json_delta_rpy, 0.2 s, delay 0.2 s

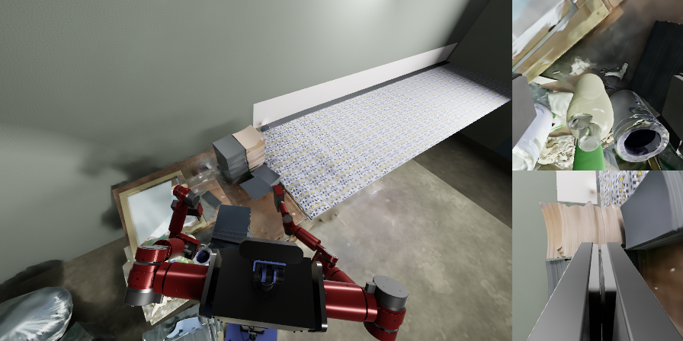R 641 -40 275, 92 28 -26, -23 -15 -96, 1. L 377 431 268, 0 -3 -100, -1 -100 3, 78. Camera -125 34 1370, 63 4 -77, 11 -99 3

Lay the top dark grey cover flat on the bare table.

{"right": {"position": {"x": -33.2, "y": -14.3, "z": -44.2}, "rotation": {"roll": -4.3, "pitch": 5.4, "yaw": -3.2}, "grip": 0.00}, "left": {"grip": 0.99}}
